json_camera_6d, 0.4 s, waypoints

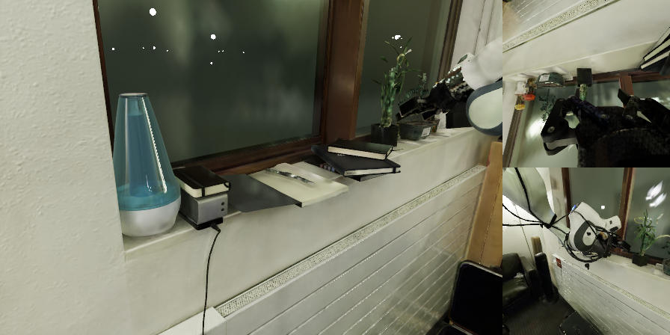R 450 -140 948, -26 30 92, -95 10 -30, 88. Camera 278, 0 -95 -31
{"arm": {"position": [0.450, -0.140, 0.948], "rotation": [0.182, 0.947, -0.263, -0.948, 0.099, -0.301], "gripper": 0.088}}

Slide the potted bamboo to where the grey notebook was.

{"arm": {"position": [0.466, -0.143, 1.000], "rotation": [0.158, 0.962, -0.223, -0.955, 0.091, -0.284], "gripper": 0.088}}
